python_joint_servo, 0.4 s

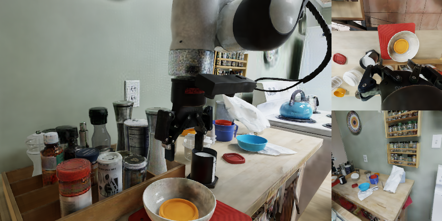R joints 22 17 35 -123 -16 138 67, 318 473 117, 1 1 -100, 1 100 1, 88. Camera 42 780 292, 73 -66 -19, -66 -75 3
arm.servo_j([0.380, 0.303, 0.610, -2.146, -0.277, 2.405, 1.167])
arm.gripper.move(0.088)

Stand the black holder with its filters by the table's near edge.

arm.servo_j([0.237, 0.100, 0.642, -2.303, -0.102, 2.393, 0.827])
